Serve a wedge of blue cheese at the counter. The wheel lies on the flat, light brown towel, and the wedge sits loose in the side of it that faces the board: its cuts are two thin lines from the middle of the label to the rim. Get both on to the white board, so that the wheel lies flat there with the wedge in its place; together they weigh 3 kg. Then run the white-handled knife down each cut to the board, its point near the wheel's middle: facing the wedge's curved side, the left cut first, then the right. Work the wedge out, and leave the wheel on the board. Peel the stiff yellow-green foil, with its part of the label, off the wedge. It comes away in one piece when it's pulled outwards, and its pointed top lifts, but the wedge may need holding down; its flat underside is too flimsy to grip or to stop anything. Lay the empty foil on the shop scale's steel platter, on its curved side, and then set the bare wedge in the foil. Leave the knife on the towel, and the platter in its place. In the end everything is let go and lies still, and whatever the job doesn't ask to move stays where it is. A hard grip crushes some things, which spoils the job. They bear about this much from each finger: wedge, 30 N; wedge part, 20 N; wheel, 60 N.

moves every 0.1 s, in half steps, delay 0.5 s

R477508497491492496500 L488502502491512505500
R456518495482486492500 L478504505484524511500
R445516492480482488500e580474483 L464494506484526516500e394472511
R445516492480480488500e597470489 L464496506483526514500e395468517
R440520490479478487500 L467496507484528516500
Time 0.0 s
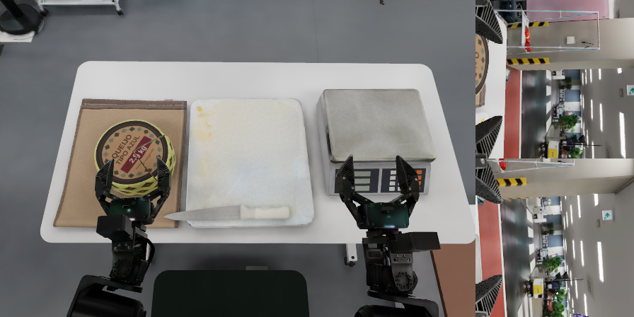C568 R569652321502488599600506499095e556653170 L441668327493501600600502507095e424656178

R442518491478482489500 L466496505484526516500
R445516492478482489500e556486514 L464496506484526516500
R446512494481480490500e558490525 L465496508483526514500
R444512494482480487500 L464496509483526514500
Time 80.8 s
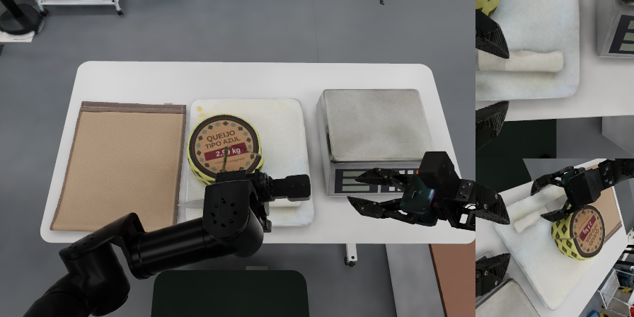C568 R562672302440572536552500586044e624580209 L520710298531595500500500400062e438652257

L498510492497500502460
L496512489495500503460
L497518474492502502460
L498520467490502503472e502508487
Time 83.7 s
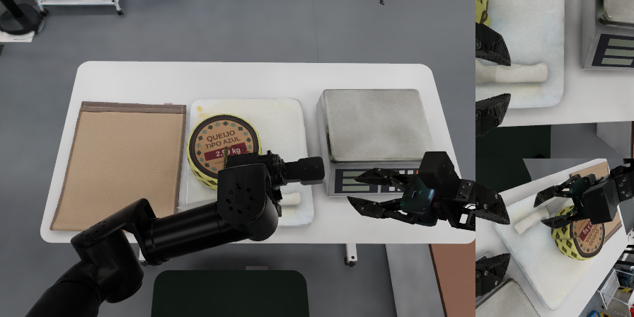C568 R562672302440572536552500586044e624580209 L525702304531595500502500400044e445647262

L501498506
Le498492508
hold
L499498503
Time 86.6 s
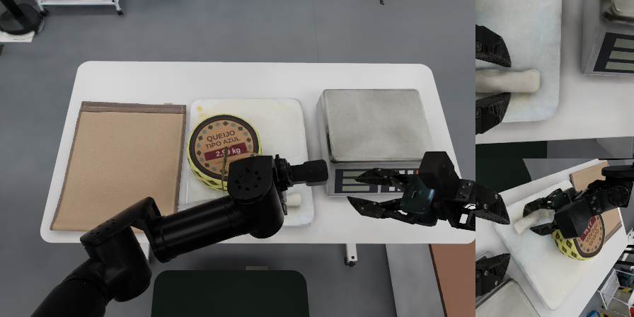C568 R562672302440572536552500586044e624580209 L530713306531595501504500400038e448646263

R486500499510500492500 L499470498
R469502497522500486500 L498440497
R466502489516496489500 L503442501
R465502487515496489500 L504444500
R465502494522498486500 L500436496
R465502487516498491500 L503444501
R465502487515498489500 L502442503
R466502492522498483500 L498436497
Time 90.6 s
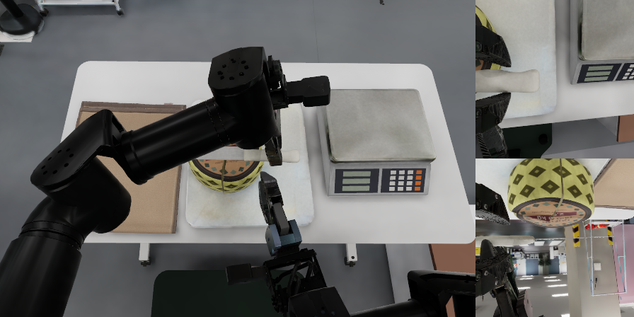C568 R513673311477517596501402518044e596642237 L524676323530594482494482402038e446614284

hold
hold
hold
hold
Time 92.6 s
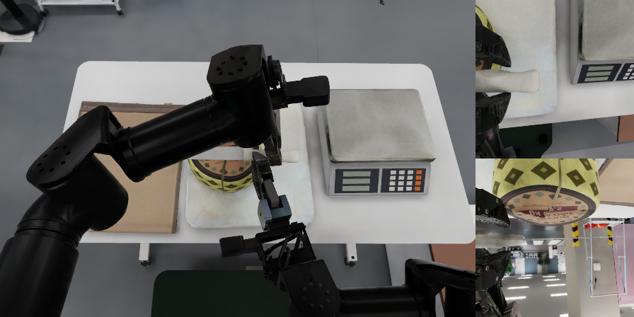C568 R509676325477517596501402518035e592644238 L523676324530594482495483402038e445613285

R500502500500500500465
R499500498500500500476
R500500500500500500486
R500500500500500500485
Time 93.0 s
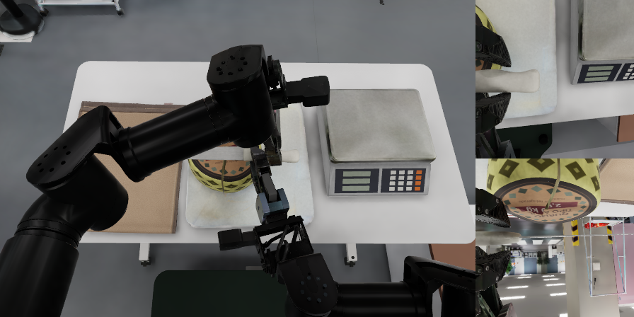C568 R508675328476517596501402517035e592645239 L523676324530594482495483402038e445613285

R500500500500500500485
hold
hold
hold
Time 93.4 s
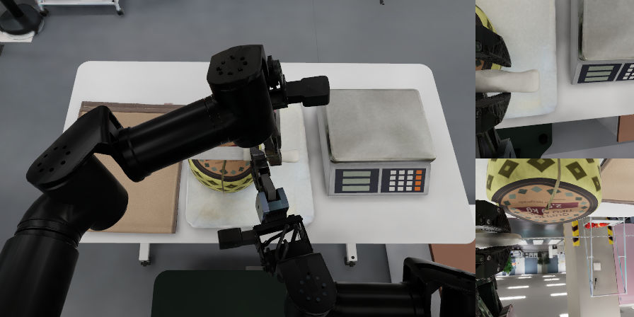C568 R508676328477517596501402517016e591645238 L523676324530594482495483402038e445613285

hold
L500500500500500500525
L500500500500500500525
L500500500500500500522
L500500500500500500511
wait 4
L490474506
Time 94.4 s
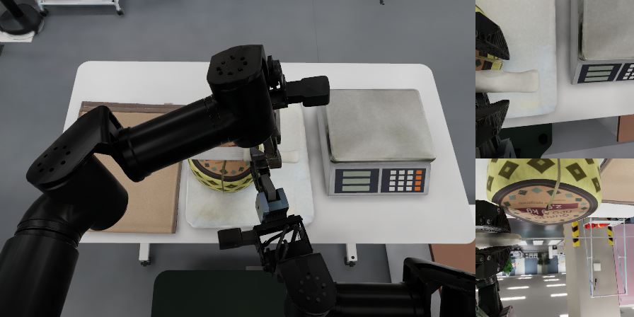C568 R508676328477517596501402518016e591645238 L523676324530594482495483402060e445613285

L479446512
L474434519
L460448522502500495500
L446464526503502489500
Re499508487 L445474524502502492500
R521500488495494507490e536488462 L444482520502502492509e437490498
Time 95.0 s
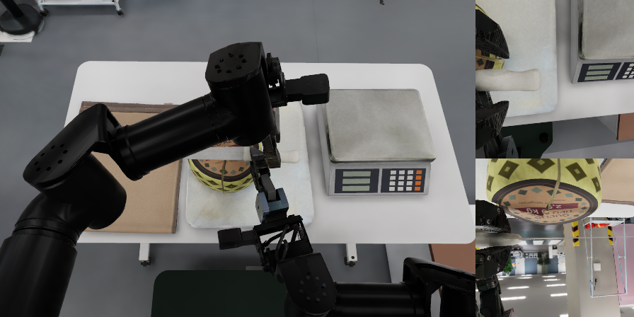C568 R508676328477517596501402518016e591645238 L522673324529594481494482402062e444611285

R542506477488490516490 L441484522503504489509e430492493
R559500478488490516490 L430484530503502489507
R553494480489490518490 L435484527503502489508
R551492481490490519490 L435486523503502489506
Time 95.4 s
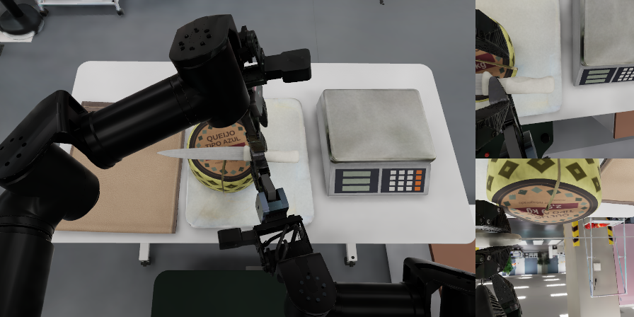C568 R508676328477517596501401517016e593645237 L513664329533593483493484401062e434607287

R549492482489490518490 L435486523503502489505
R546490484489494518490 L435486523501502490507
R541486487489496518490 L436486524500504488506
R535486485487494518490 L435488527502502487500
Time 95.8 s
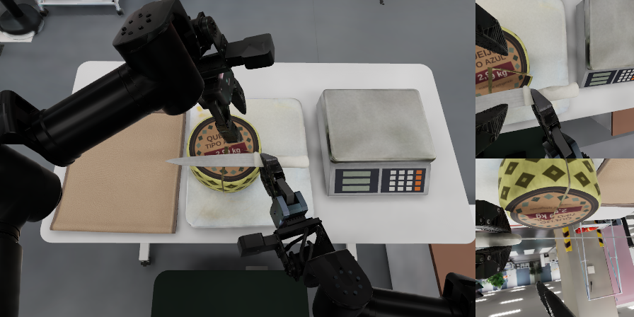C568 R515677324468521592510404526016e604638228 L501660334539591484489487401070e421606285

R528484489487498518490 L431488527503500489507
R523482492486500517490 L431488525501502490506
R513478490486500517490 L434488525501502490500
R507474496485502515490 L432488526502500487507
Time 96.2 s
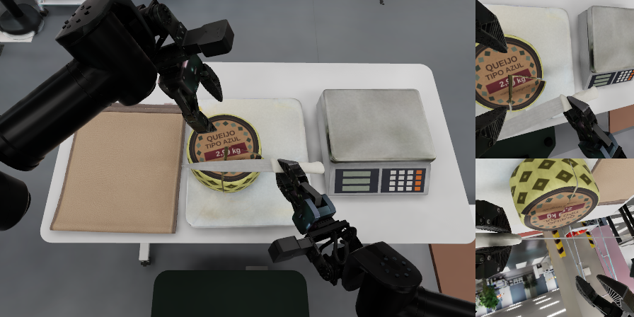C568 R524676320460524588522409535016e615625221 L488656339546588485485490402077e410607282

R496470497483504514490 L432486526502500487505e473486488
R490466499485504515490 L431488527501500490500e480484493
R483462503484504513490 L430486530502500492507
R477464504481506511490 L431486529503502489506
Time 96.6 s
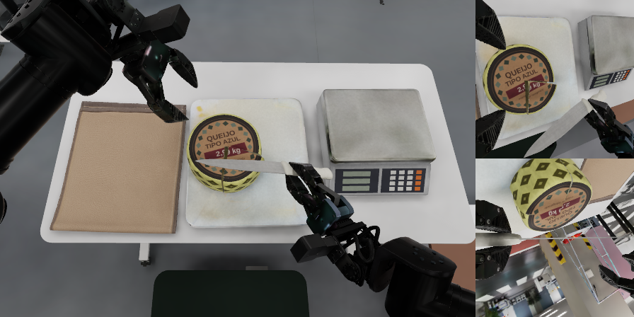C568 R530674317456528585535418545016e620614218 L475653344552584485482494402084e402606279

R469458506484506509490 L431486529503500489505
R454452507481508511490 L460492518501498493500
R442448507475512512490 L489496509
R434440509476512511490 L503498501e498486501
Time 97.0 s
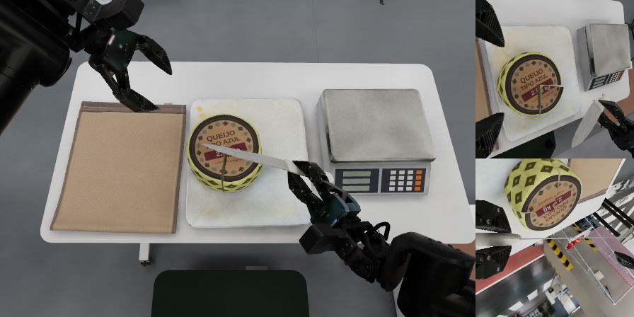C568 R530670316456535583546429554016e621609219 L462650349558580486480497402089e398605277

R432442510476512511490 Le496484500
R436450508476514511490e396596601 L494502501
R441456510476516511490e392570602
R445470503475518512490
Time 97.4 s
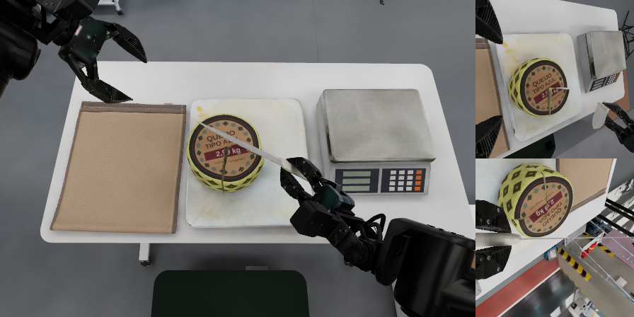C568 R524666316460548578555444562016e619613225 L451648353562577487479500402094e398604277

R452480500471522509490
R453494490470522508490e469458572
R460502486471522505490e484450557
R468508479471520502490 Le495484498
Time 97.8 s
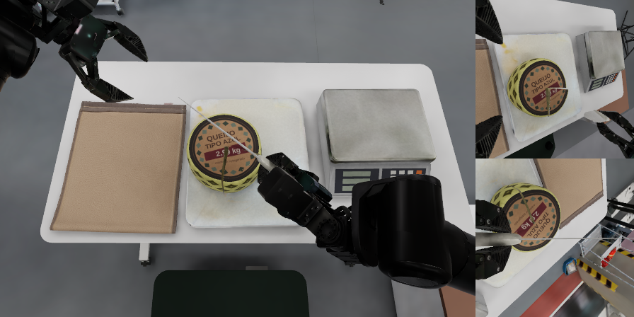C568 R512659314465563570564462567016e604629243 L452648353563577487479500402094e398602277

R467510477472522504490 Le495482498
R467514473473524506490e494446538 L493502499
R474514473474524503490
R479516471475524500490
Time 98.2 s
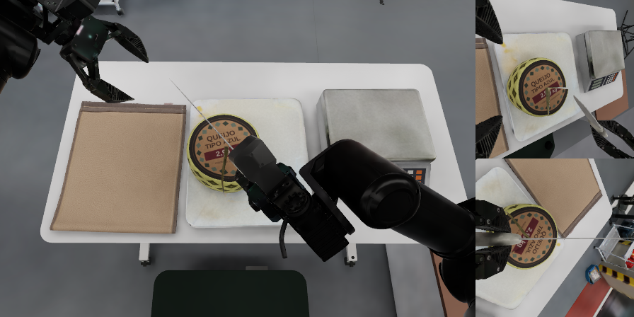C568 R502656311470575560576481562016e592628258 L452648353563577486479500402094e398602277

R476518470476526502490e487448530
R478520469476528502490
R479520466478526501490
R478522464477528499490e475464525
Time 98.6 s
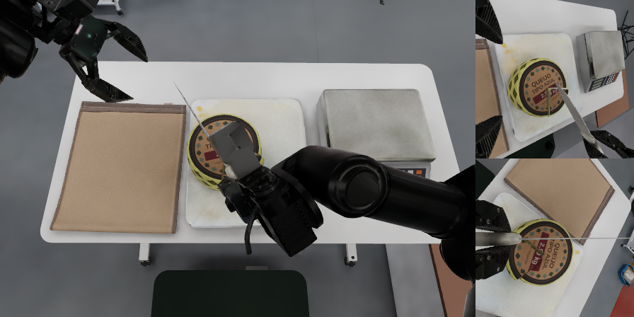C568 R496659304477585547586495551016e589620266 L452648353563577487479500402094e397600277

R478522464478528498490e473464526 Le498486501
R480522465480528497490 Le498484501
R480524461480530497490 L494502501
R480526461480530497490e463482520
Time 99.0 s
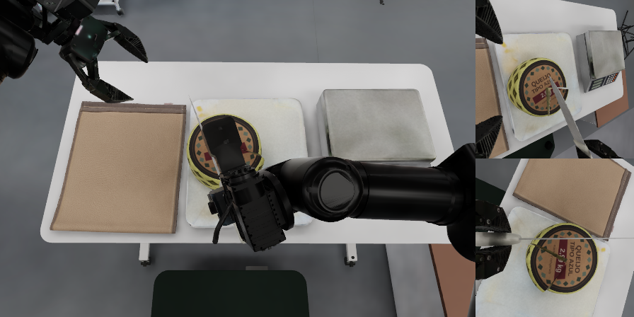C568 R492663297484593533594504534016e586611272 L452648353563577486479500402094e397600277

R481522467484526495490
R486512483492516498490
R487512484493514499490
R489514484492518498490e477476513
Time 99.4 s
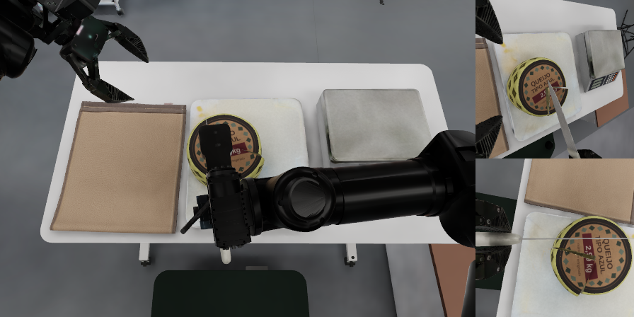C568 R489668289492598519599506512016e580606277 L452648353563577486479500402094e397598277

R489512484492516498490e474470515
R490506494497512499490
R491506496497510499490
R492510498e490482506
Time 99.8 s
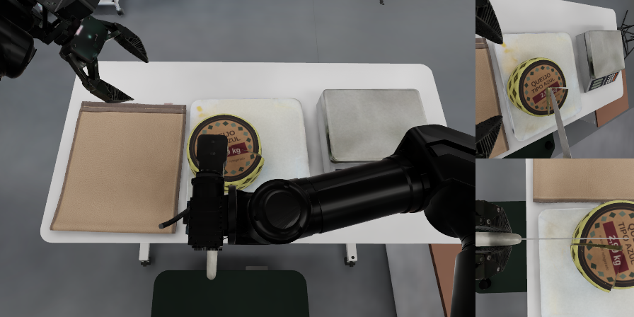C568 R486672282498600509600502495016e574604280 L452648353563577486479500402094e397598277

R492514502e494478506 Le498486501
R497512511 Le498486501
R495510507 L494502501
R492506507
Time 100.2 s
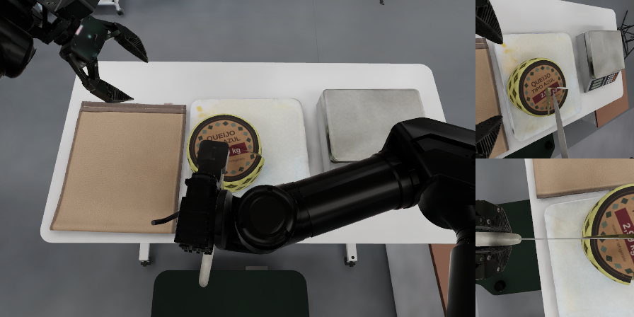C568 R486674278502600503599499485016e570601282 L452648353563577486479500402094e397598277

R492502507
R491500505
R491500505
R491500505
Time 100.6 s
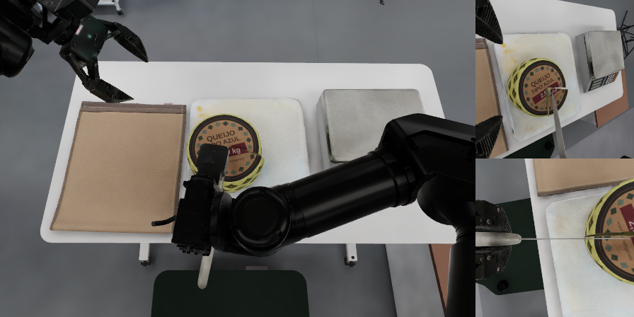C568 R486677277503600502599498484016e568599282 L452648353563577486479500402094e397596277

R491500505
R496500505
R497500504
R498498501
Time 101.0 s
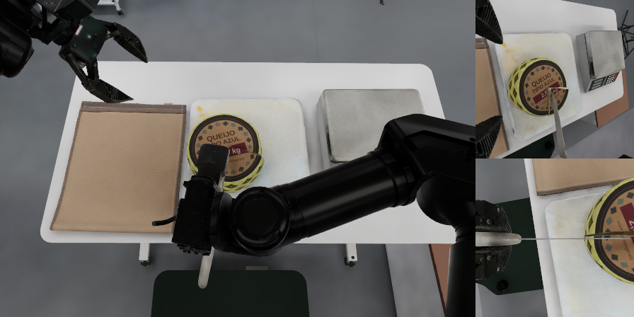C568 R486678278503600502599498484016e568599282 L452648353563577486479500402094e397596277

hold
hold
hold
hold
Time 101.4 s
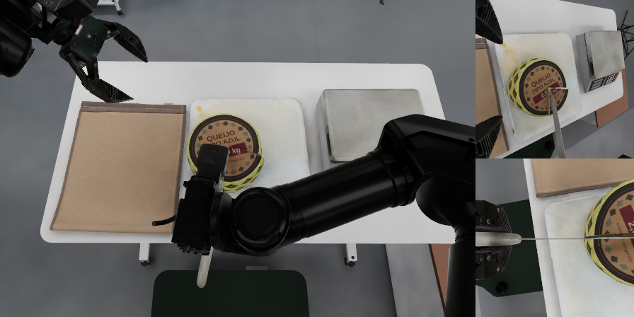C568 R485678278502600503599499484016e568599282 L452648353563577486479500402094e397596277

R502508495503496501490
R502516492505492502490
R505518488504494500490
R504516491
R502514495e495488503
R501516497e495488503
R504514503
R503512501
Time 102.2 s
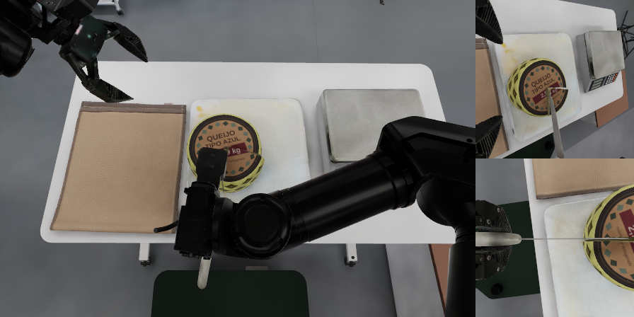C568 R485679278500600506599501487016e568600282 L452648353563577486479500402094e397596277

R500506500
hold
hold
hold
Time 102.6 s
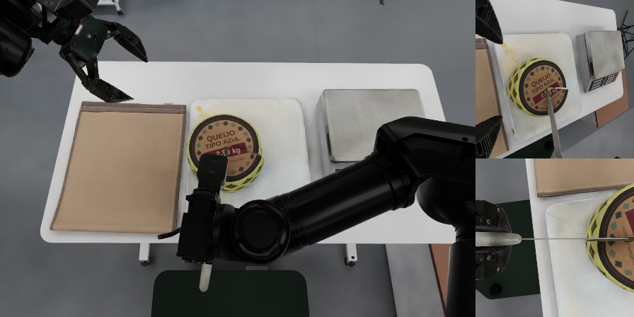C568 R485682277500600506599501487016e568599282 L452648353563577486479500402094e397596277

R502506499
R504510500500498500490
R504524500
R503536501
R503552496
R502560495
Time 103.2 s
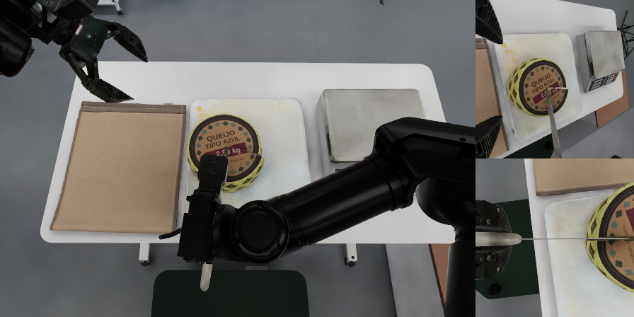C568 R485683277500600506599500487016e567599282 L452648353563577486479500402094e397596277

R502542495
R503534496
R500536500
R503536496
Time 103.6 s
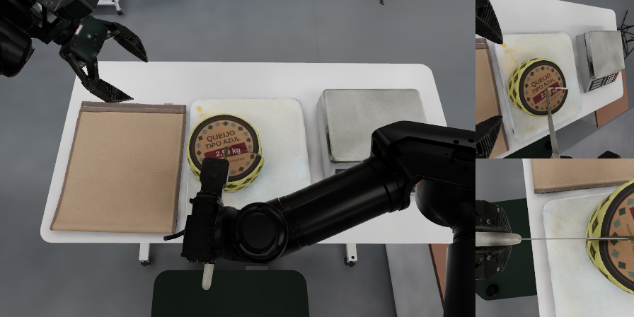C568 R485689277500600507599501488016e567601282 L452648353563577486479500402094e397596277

R501522497
R501518497
R500518500
R501520497
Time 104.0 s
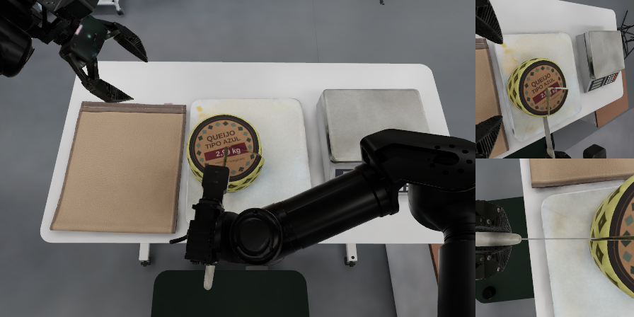C568 R485697277500600507599501488016e566605282 L452648353563577486479500402094e397596277

R502516499
R501516497
R499516498
R499514498
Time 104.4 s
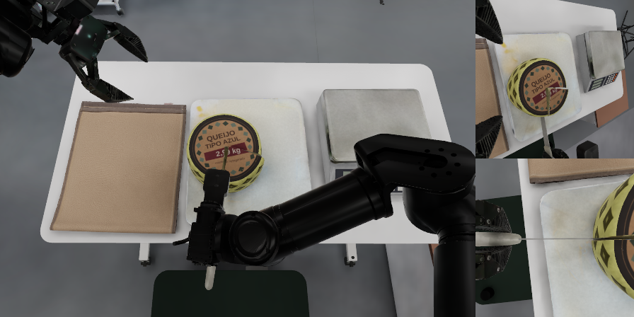C568 R486702277500600506599501488016e565607281 L452648353563577486479500402094e397596277

R502508499
R502504499
hold
hold
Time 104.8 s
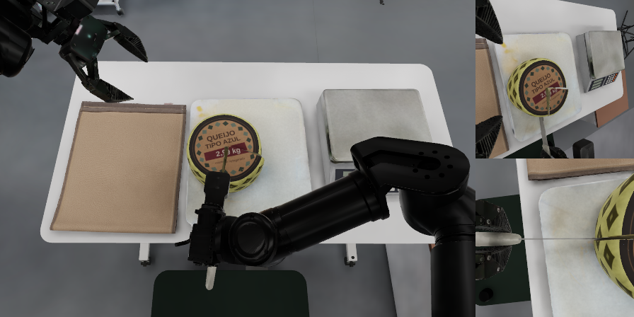C568 R486705277500600506599501488016e565609281 L452648353563577486479500402094e397596277

R501506497
R501510497
R501506497
R501500497
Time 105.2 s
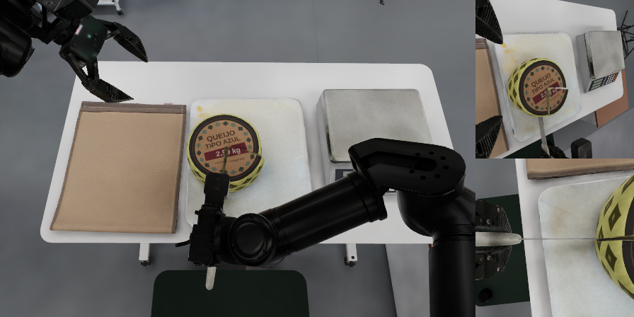C568 R486707277500600507599501488016e564610281 L452648353563577486479500402094e397596277

R502468499
R502436499
R498420505
R497420506
R498420505
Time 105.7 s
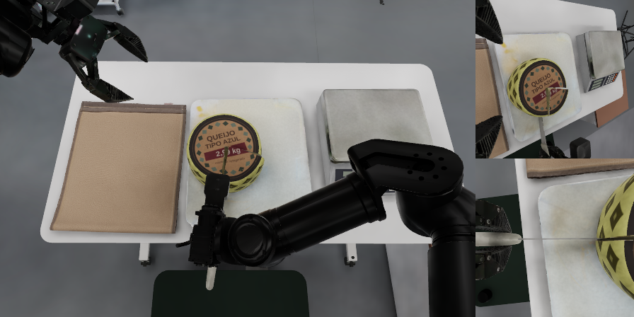C568 R486708277500600506599501488016e564609281 L452648353563577486479500402094e397596277

R498418505
R503420505
R506424506501496502490
R535452506501484502490
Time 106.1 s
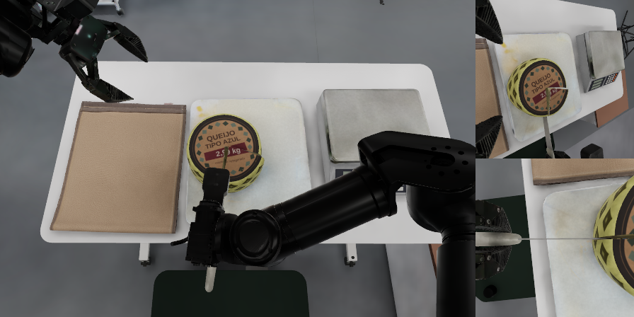C568 R486696276501600506599500488016e566605282 L452648353563577486479500402094e397596277

R561478507503474501490
R564494508502478499490
R563494506502478499490
R569492505500474500490
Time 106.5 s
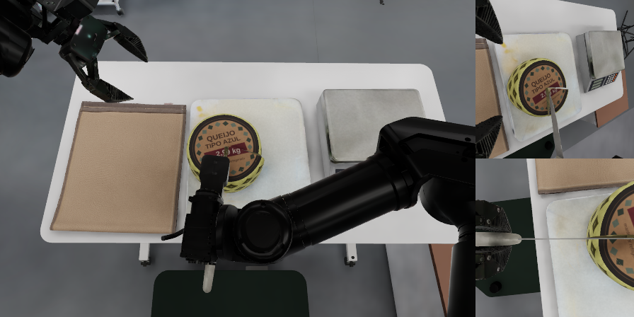C568 R486681276501600505599500489016e570598282 L452648353563577486479500402094e397596277

R564492508500478500490
R562494513502478499490
R568496515502472499490
R561496519502478499490
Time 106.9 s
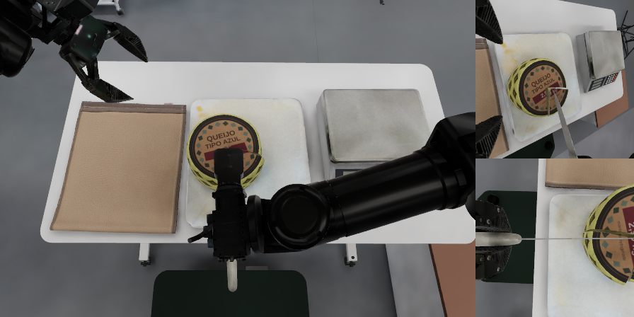C568 R497676277499600506600501505016e581592278 L452648353563577486479500402094e397596277

R559498524502480499490
R565498526500474500490e534476470
R558498525500480500490e527480474
R558496530502480499490
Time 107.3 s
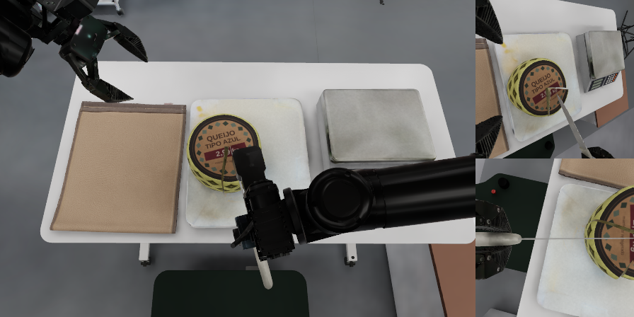C568 R509675277498600505597501525016e593588271 L452648353563577486479500402094e397596277

R564498528502474499490
R557498528502480499490
R553498533500478500490
R555498540500472500490
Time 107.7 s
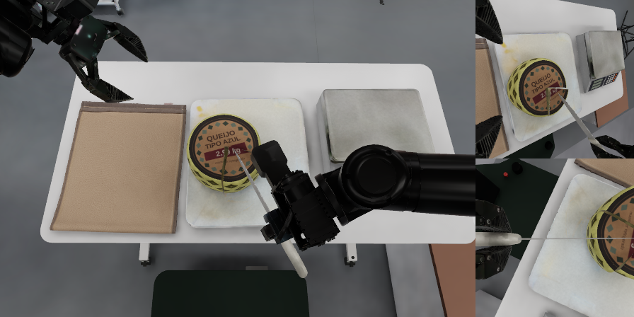C568 R522675281496600505591501542016e601585265 L452648353563577486479500402094e397596277

R547496540502480499490
R544494537503480501490
R552498540501474502490
R546496536500478500490
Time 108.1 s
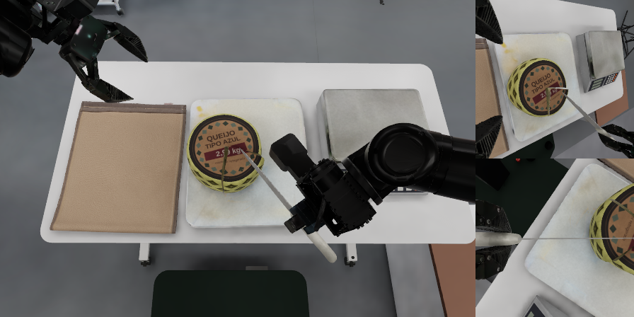C568 R533676286496600504582501558016e605583261 L452648353563577486479500402094e397596277

R538496539500478500490
R541498546501472502490
R530496538501480502490
R530496538501476502490e508474489
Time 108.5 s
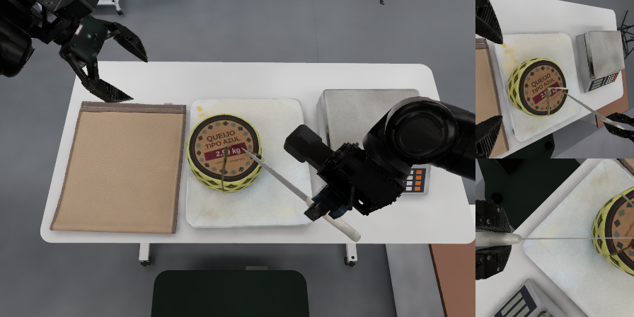C568 R544676293495600504569500572016e606584260 L452648353563577486479500402094e397596277

R534498548500470500490e508454486
R536496540501474497490
R535498533499478498490
R530500534500480500490
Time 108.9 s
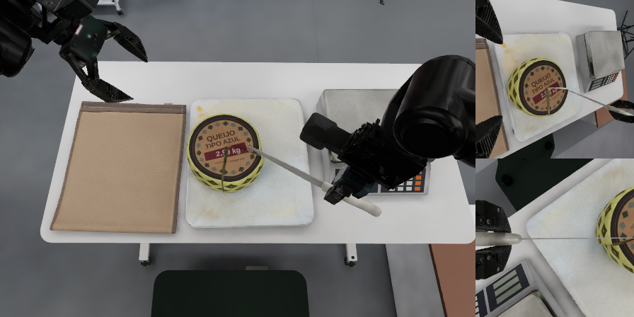C568 R553676302495600503555500583016e607587259 L452648353563577486479500402094e397596277

R529500532502484499490
R523500524500488500490
R516500516500492500490
R509508509
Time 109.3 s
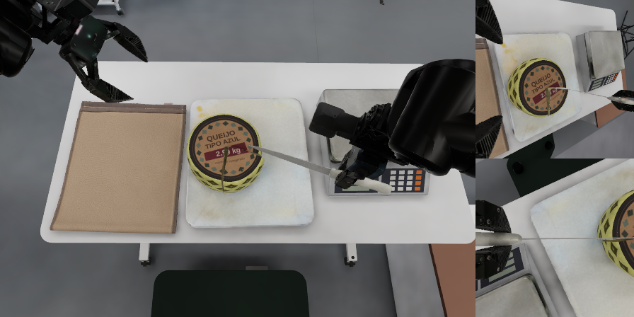C568 R558676310494600502539501592016e608582257 L452648353563577486479500402094e397596277

R503512505
R502516503
R501516502
R499514503
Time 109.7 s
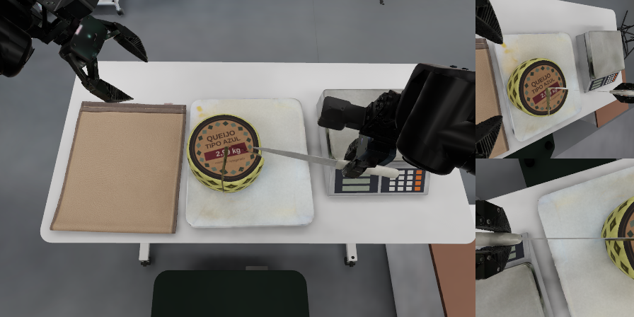C568 R563676316493600501529501596016e608580256 L452648353563577486479500402094e397596277

R499514503
R499510503
R499504503
hold
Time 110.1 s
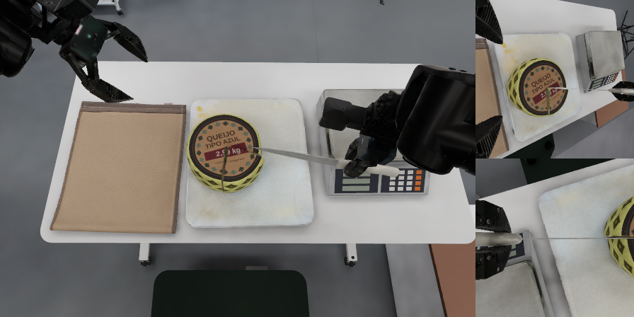C568 R564678317493600501528501596016e608580256 L452648353563577486479500402094e397596277

hold
hold
hold
hold
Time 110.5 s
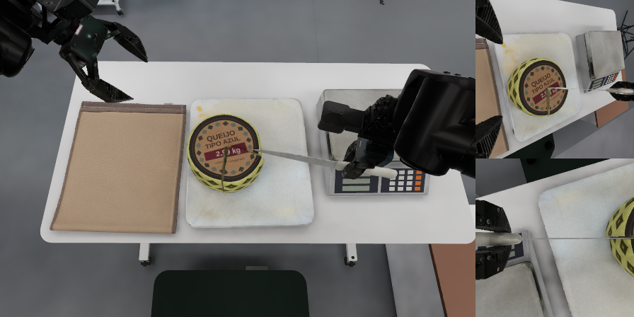C568 R564681317493600501528501596016e608582257 L452648353563577486479500402094e397596277

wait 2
R508506493500500496490
R514512488498502492490
R508510486496502493490
R501512493
R500514496
R500514496
R501514497
R499516498
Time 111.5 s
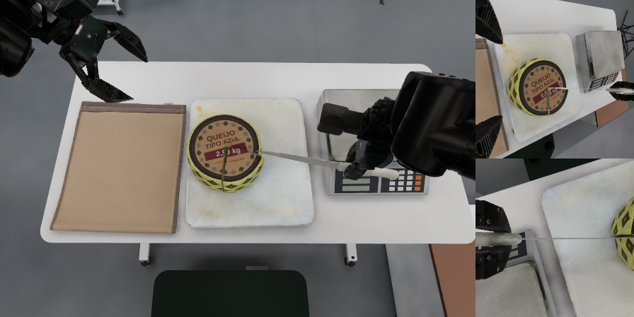C568 R565682316497600501529500596016e608582257 L452648353563577486479500402094e397596277

R501516497
R501510497
R499504498
hold
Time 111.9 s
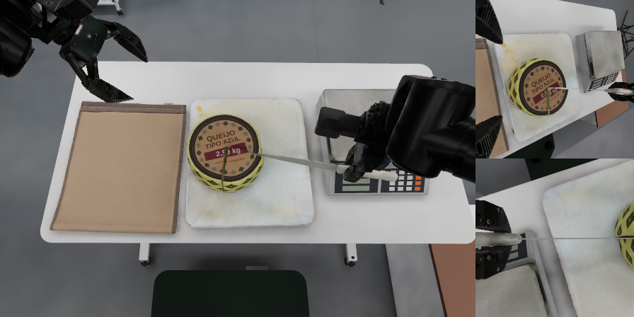C568 R566684316498600501529500596016e607583258 L452648353563577486479500402094e397596277

hold
hold
hold
R481502504
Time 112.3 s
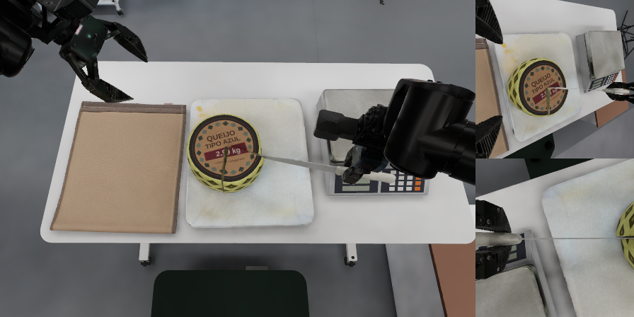C568 R566686315498600500529500596016e606584259 L452648353563577486479500402094e397596277

R465502508
R458502512
R461502513
R465502511
R466502510500498500490
R470502508
R475504505
